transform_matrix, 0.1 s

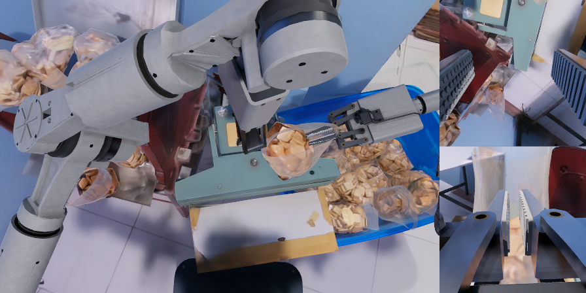R 454 -117 290, -26 93 -25, 94 30 13, 8. L 413 57 442, 12 5 -99, -92 -38 -13, 63. Camera 191 74 896, 36 2 -93, 4 -100 0
right matrix: -0.196 0.944 -0.264 0.454 0.197 0.302 0.933 -0.117 0.961 0.131 -0.245 0.290; gripper: 0.008
left matrix: 0.384 -0.915 0.123 0.413 -0.923 -0.381 0.046 0.057 0.005 -0.131 -0.991 0.442; gripper: 0.063

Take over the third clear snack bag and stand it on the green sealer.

right matrix: -0.193 0.946 -0.262 0.454 0.197 0.299 0.934 -0.117 0.961 0.129 -0.244 0.283; gripper: 0.005
left gripper: 0.065
